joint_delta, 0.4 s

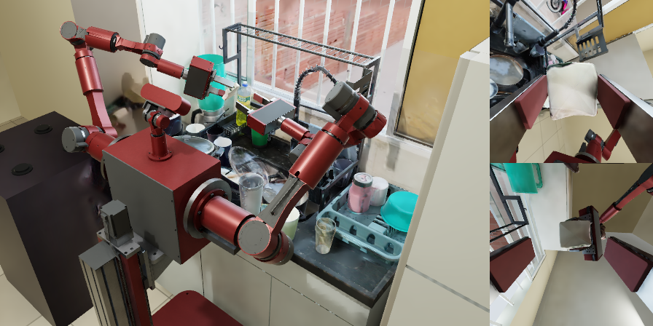R joints 41 81 -45 -110 -74 52 15, 398 6 462, 6 99 16, -100 6 -2, 80. L joints -69 53 32 -122 76 -14 74, 391 90 484, 53 -78 -33, -18 -48 86, 53. Camera -634 -850 1125, 63 53 -56, 64 -76 0

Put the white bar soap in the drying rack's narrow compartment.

R501501508501490496488498 L498501505498506502494484
